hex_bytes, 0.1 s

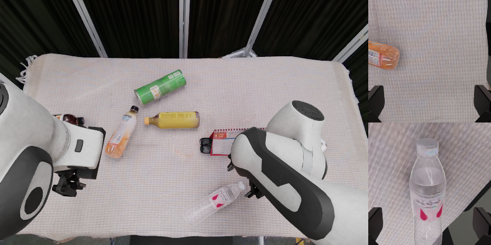R 176 732 92, -25 91 -32, 48 -17 -86, 85. L -228 555 107, -2 100 0, -8 -1 -100, 85. Camera 867, 1 93 36, 100 -1 0

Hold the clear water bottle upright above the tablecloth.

7B57FC8A5800800800002800800800800800800004
